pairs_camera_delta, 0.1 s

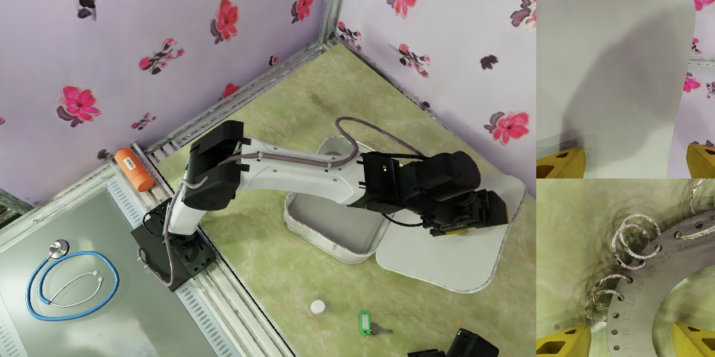R 326 416 715, 16 40 90, 16 89 -42, 49. L 374 80 607, 87 34 35, 45 -30 -84, 60. Camera 837, 0 -41 -91

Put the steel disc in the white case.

R: position x=+1 y=-2 z=+0 rotation rx=+0.1 ry=-0.1 rz=-0.2 grip=+1 | L: position x=+13 y=-7 z=-13 rotation rx=-0.5 ry=+2.7 rz=-4.5 grip=+1
